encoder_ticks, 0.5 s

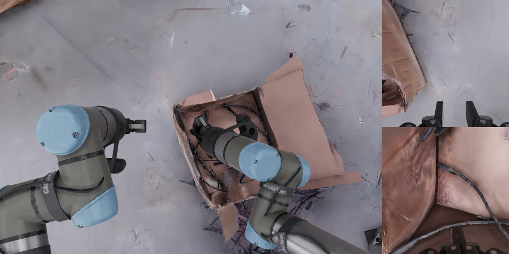R joints -34 -114 -116 -6 87 -224, 487 82 91, 34 42 -84, -91 -6 -40, 0. L joints -91 -97 -93 -78 86 196, 540 223 252, 0 -5 -100, 28 96 -5, 29. Camera 464 15 1062, 4 8 -100, -27 -96 -8
1659,755,730,1976,3043,-498,0,1015,945,986,1156,3022,4275,29

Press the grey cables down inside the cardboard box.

1675,688,744,2042,3013,-498,0,1015,945,986,1156,3022,4275,30
